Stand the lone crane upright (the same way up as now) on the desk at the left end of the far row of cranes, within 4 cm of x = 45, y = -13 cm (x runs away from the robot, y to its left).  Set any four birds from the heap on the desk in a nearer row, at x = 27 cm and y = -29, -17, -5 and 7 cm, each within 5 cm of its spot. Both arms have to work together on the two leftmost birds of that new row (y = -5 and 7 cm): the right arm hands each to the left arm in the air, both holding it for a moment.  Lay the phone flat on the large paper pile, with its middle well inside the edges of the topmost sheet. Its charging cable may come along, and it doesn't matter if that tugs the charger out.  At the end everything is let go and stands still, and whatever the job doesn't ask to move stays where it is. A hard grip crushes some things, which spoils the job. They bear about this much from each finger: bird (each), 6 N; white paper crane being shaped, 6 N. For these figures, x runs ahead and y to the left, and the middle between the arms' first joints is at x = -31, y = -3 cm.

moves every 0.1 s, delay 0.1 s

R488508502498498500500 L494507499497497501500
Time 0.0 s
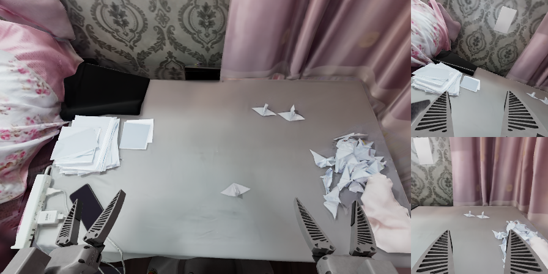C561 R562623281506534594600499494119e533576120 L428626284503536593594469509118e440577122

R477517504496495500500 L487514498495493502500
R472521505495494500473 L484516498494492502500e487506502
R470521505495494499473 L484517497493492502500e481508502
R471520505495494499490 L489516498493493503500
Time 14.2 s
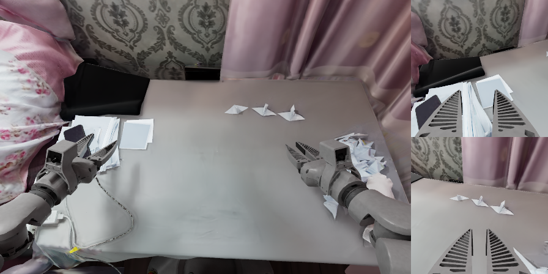C561 R563652327482561577597500523029e561623188 L412646334513553583594519473065e372588184

R513503480498503500500 L510499499501508503500
R513504480498502500500 L510498500501508503492
R520502474498504500500 L515497500501510504492
R522503470498505500500 L519497499501512504500
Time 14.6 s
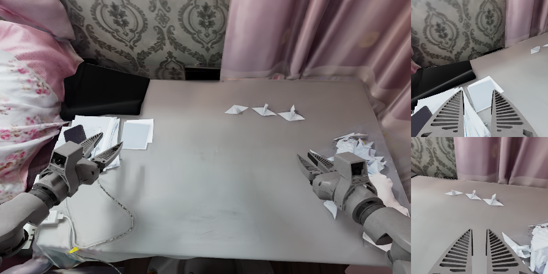C561 R570652320486562577598500518029e561622181 L417645333521553582590522462059e370584184

R511504480498503501500 L512499499501508502500
R512505480498503501500 L511499499501508503493
R520503475498505500500 L517499498502511504493
R523504471498506500500 L519497499502512504500
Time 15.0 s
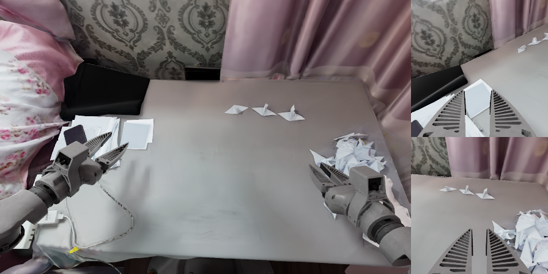C561 R577652311490563577599500512029e560621174 L424644332530552580583526451052e368580187

R513504480498503501500 L511499499501507502500
R512506481498503501500e500495485 L512498500501508503493
R520506477498505500500 L519497499502512504493
R522506476498506499500 L519495501502512504500
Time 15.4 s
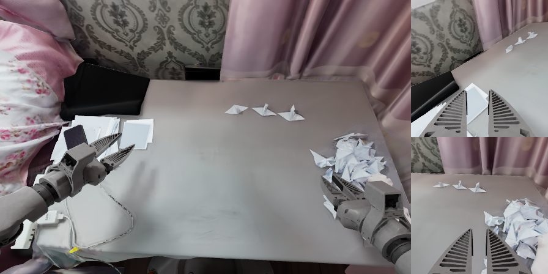C561 R585654301496565576600501505029e558619167 L431644331541552575573531439043e366576191

R516506481499504500500 L522496501502515504500
R514505485499503500500 L527495501503518505500
R507504491 L528492502504518506494e498494522
R501502497 L528491502504518506494e500497523
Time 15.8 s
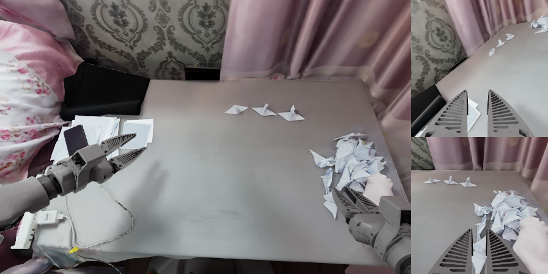C561 R591656295500566575600501500029e557618162 L443645329554554565555536424041e365572198

L528490503504519505500
L527489505505519506500
L526487506505518506500
L527486506505518505500
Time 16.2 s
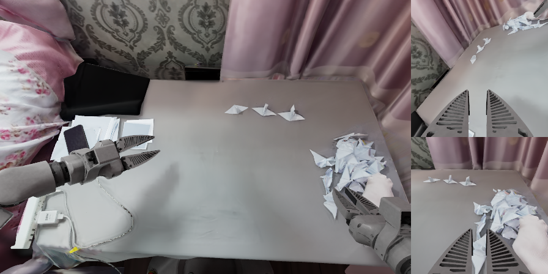C561 R591656295500567575600501500029e557618162 L454645327565556552533541415037e366572207

L527486507505518505500e509513529
L529485508505518505500e511515531
L530486507505518504500
L526486507505516503500
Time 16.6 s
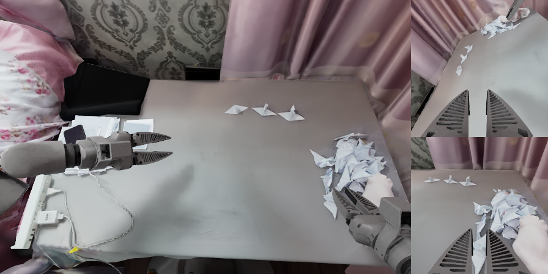C561 R591656295499566575600501500029e557618162 L465644326573559535506545411037e369576219

L518487507504511502500
L515490505503509502500
L514494503502508503500
L512494503502507502500
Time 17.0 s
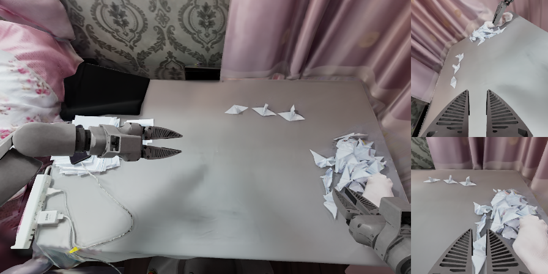C561 R591656295499566575600501500029e557618162 L473641326575561524488548413037e374579229

Re505498497 L510494503502506501500
Re505498497 L507496502502505501500
R503501499 L505497501502503501500e501492509
L505498501501503502500e500490509
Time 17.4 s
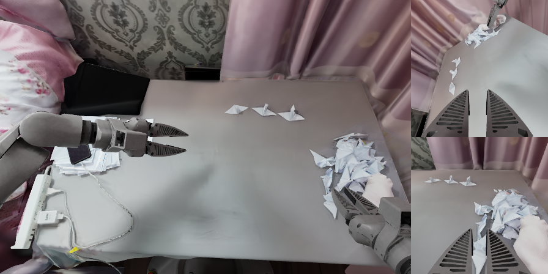C561 R590656295499566575600501500029e558617161 L476640326576561520482550415037e376579233

L504495503501503502500
L505495503501504501500
L505497501501504501500
L503498501
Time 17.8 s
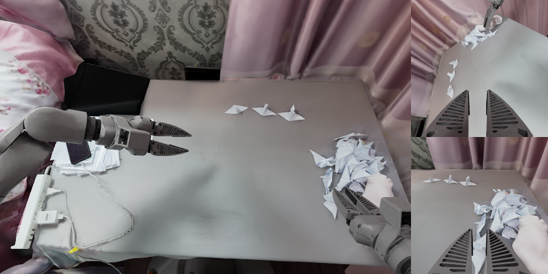C561 R591656295499567575600501500029e558617161 L479639326576563517477550416037e377577236

Le499495502
Le498495501
L499496503
L501497501
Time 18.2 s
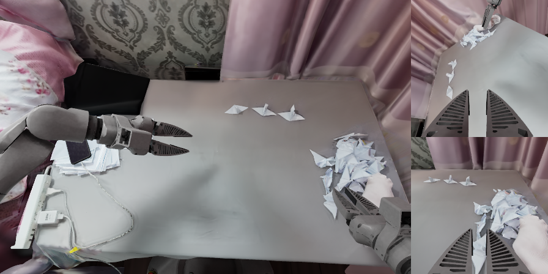C561 R591656295499566575600501500029e558617161 L479640326576563516476550417037e377576237

L501498500
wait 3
R499505503
R498511507
R496516510500500500494
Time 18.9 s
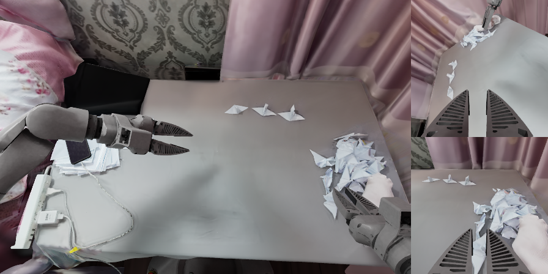C561 R591659295499567574600501500029e558617161 L479639326576563516476550417037e377576237

R497516512500500500494
R497509509
R498508508
R498509509
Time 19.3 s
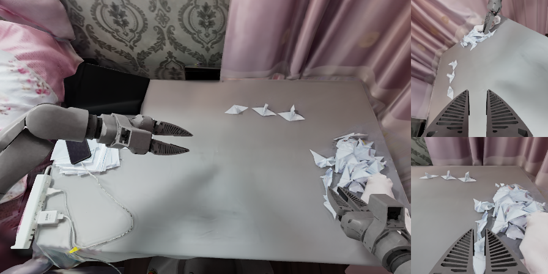C561 R590664298499567574600501500023e557618163 L479639326576563516476550417037e377576237

R499509508
R499505506
R499504505
R498504506
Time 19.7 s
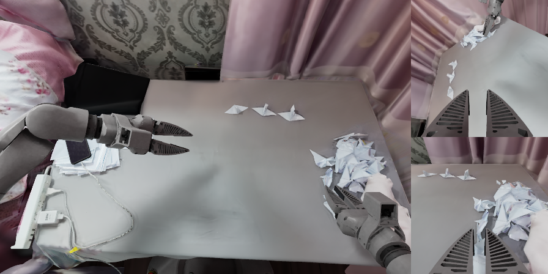C561 R590667300499567574600501500023e556619164 L479639326576563516476550417037e377576237

R498504506
R499504506
R499503505
R498502505501500499495
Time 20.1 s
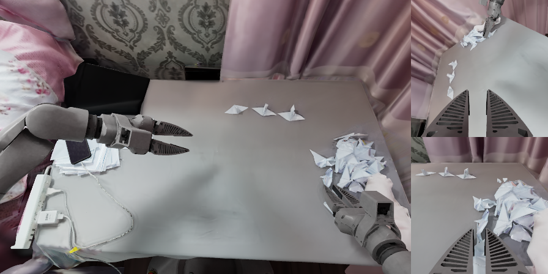C561 R590669301499567574600501500023e556619164 L479639326576563516476550417037e377576237

R498503505501500499495
R498502503
R499500502
R498499502500500500493
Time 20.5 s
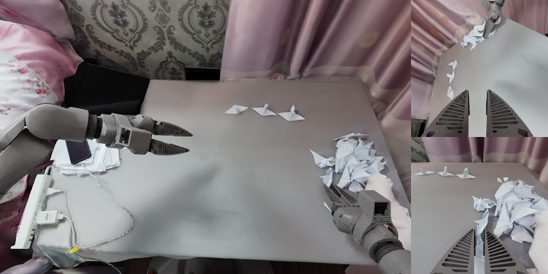C561 R590670302500567575600501500018e556619164 L479639326576563516476550417037e377576237

R498499502500500500493
R498499502
R498500501
hold
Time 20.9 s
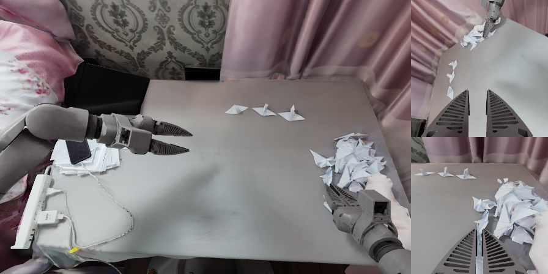C561 R590670302500566575600500500011e556619165 L479639326576563516476550417037e377576237

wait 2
R500500500500500500508
R500500500500500500508
R500500500500500500505
hold
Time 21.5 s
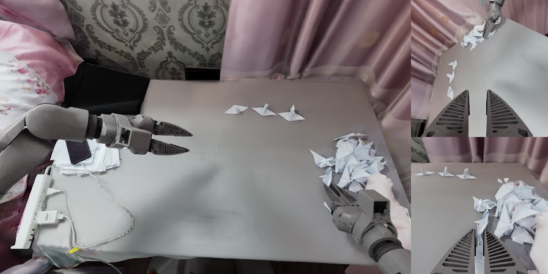C561 R590670302500566575600500500017e556619165 L479639326576563516476550417037e377576237

hold
hold
R500500500500500500493
R500500500500500500493
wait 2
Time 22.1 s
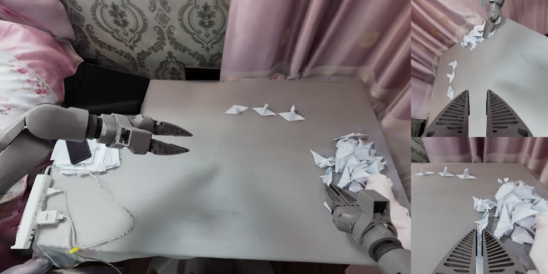C561 R590670302500566575600500500011e555619165 L479639326576563516476550417037e377576237

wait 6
R497499502
R494498503
R493494504
R492490505
